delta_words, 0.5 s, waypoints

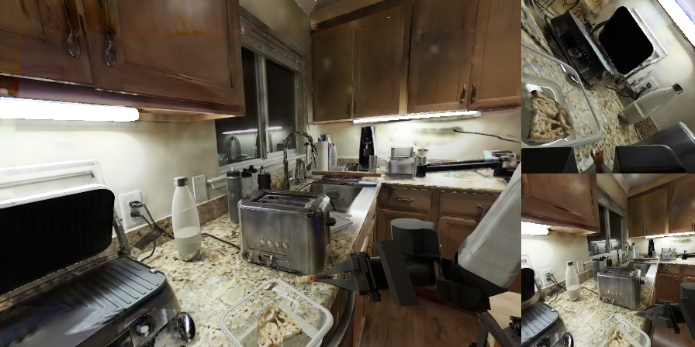R 108 309 412, -99 10 9, -2 -79 61, 6. Camera 393, -1 18 98, 100 6 0

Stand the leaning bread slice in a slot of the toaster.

R left 36 down 2 away 32 tipnear 35 cw 22 tipright 5 open 2
